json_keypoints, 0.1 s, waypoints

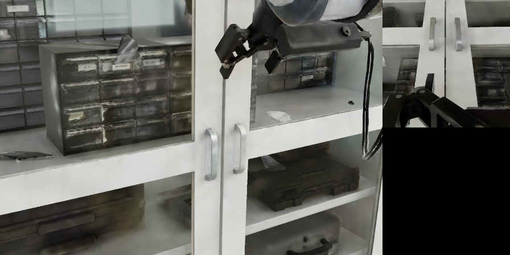R 684 31 384, 62 3 -79, -5 100 0, 88. Camera -3 461 545, 86 -41 -31, -43 -90 0
{"arm": {"points": [609.7, 27.8, 478.6, 686.6, -23.2, 384.7, 681.5, 84.9, 384.1]}}

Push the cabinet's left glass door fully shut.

{"arm": {"points": [613.1, 28.7, 475.2, 688.7, -22.3, 380.3, 684.0, 85.7, 380.1]}}
